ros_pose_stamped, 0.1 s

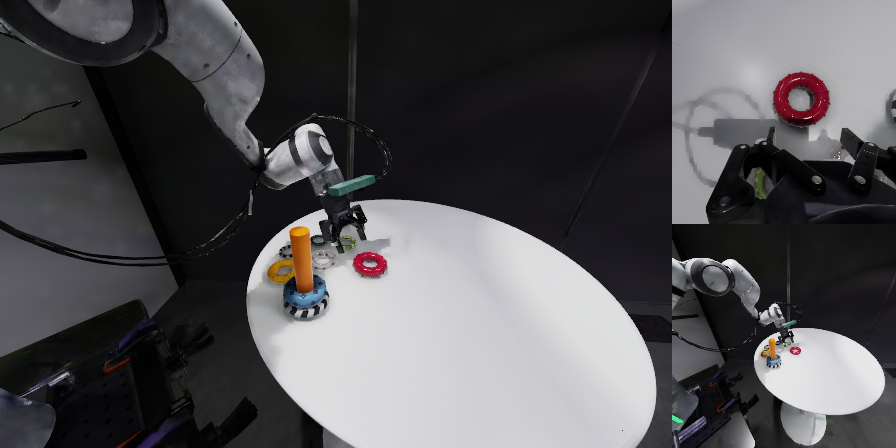R 678 -41 45, 1 -51 -86, -100 1 -2, 88. Camera 255 -416 428, 60 64 -48, 72 -69 -2
pose: {position: {x: 0.6775, y: -0.0408, z: 0.0452}, orientation: {x: 0.675, y: -0.688, z: 0.195, w: 0.181}}
gripper: {position: 0.0878}

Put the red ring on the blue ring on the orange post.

pose: {position: {x: 0.6806, y: -0.0360, z: 0.0381}, orientation: {x: 0.679, y: -0.687, z: 0.182, w: 0.184}}
gripper: {position: 0.0880}
